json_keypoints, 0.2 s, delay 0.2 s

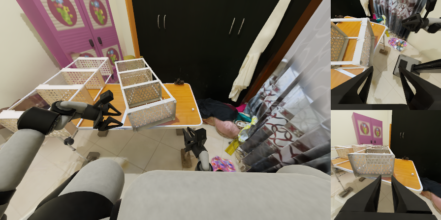R 397 -36 194, 92 39 1, 39 -92 0, 24. L 385 272 282, 30 -68 -67, -92 -40 0, 64. Base. Camera 66 60 657, 71 2 -70, 2 -100 0
{"right": {"points": [285.9, -82.4, 193.4, 388.0, -15.6, 194.5, 405.0, -56.1, 194.4]}, "left": {"points": [349.6, 354.5, 362.4, 346.6, 255.7, 282.5, 423.7, 289.0, 282.5]}, "base": [0.0, 0.0, 0.000]}

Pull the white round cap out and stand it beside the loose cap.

{"right": {"points": [286.0, -82.6, 193.5, 387.9, -15.4, 194.7, 405.3, -56.8, 194.6]}, "left": {"points": [349.6, 354.4, 362.5, 345.8, 255.3, 282.6, 424.2, 289.1, 282.5]}, "base": [19.3, -1.5, 0.000]}
